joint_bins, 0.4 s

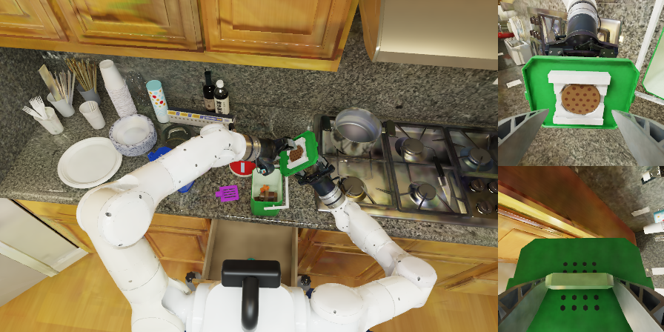R joints -41 -26 11 -86 162 44 59, 516 -167 252, 51 65 57, 3 65 -76, 64. L joints -66 -76 59 -98 -34 -28 -4, 491 -110 299, 37 -72 -59, 2 64 -76, 71. Camera -104 6 1113, 55 1 -83, 3 -100 1

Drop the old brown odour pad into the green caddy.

128 128 128 128 128 128 128 74 136 120 126 136 130 129 130 236
